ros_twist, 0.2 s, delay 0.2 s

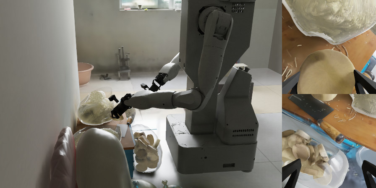R 363 -194 122, 65 35 -67, 49 -87 1, 89. L 555 -56 105, 40 -60 -69, -63 -73 27, 75. Camera 552 1806 921, -8 -94 -34, -100 9 0

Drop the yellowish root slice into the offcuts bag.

right_twist: {linear: {x: 0.000, y: 0.000, z: 0.000}, angular: {x: 0.00, y: 0.00, z: 0.00}}
right_gripper: {position: 0.090}
left_twist: {linear: {x: -0.136, y: 0.049, z: -0.011}, angular: {x: 0.17, y: -0.04, z: 0.04}}
left_gripper: {position: 0.040}
